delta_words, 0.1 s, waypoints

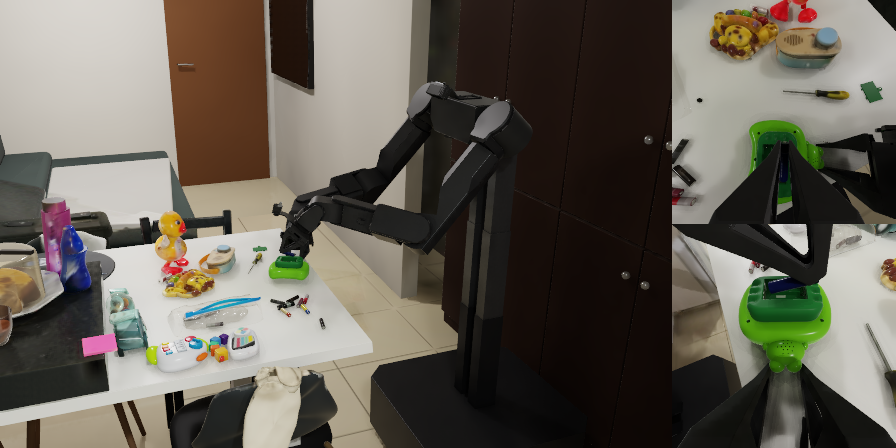R -133 804 1862, -9 59 -80, -99 1 12, 35. L -158 732 1792, -63 78 6, 7 -2 100, 9. Camera 820, 0 34 94, 100 0 0

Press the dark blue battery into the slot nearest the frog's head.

R left 1 up 1 tipaway 0 close 12 L left 1 down 2 near 4 tipnear 1 cw 2 tipleft 1 close 9
